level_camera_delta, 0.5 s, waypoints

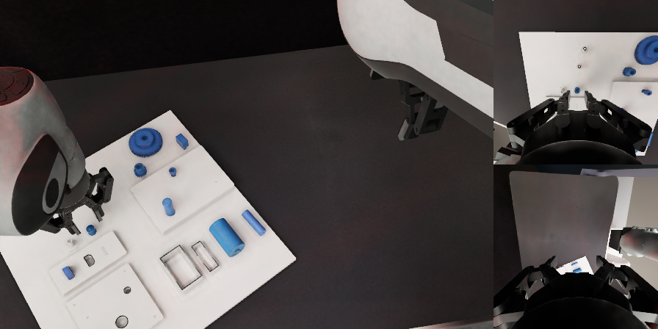R 173 482 381, 1 100 3, 23 2 -97, 85. L -264 740 351, 0 100 0, 80 0 60, 32. Camera 797, 0 85 52, 100 0 0

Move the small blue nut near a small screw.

L499522500500500500500
